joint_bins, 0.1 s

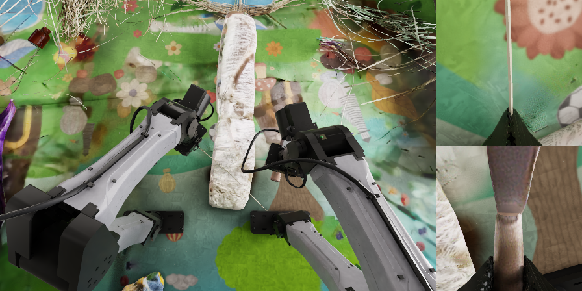R joints 11 75 54 -73 4 29, 185 -185 110, -5 -8 -100, -31 -94 9, 21. L joints -25 98 63 -55 0 -75, 264 86 58, 1 0 -100, 75 -66 0, 1. Camera 145 1 635, 18 -1 -98, 0 -100 1

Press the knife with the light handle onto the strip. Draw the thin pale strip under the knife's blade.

109 137 125 139 126 113 0 128 128 128 128 128 128 0
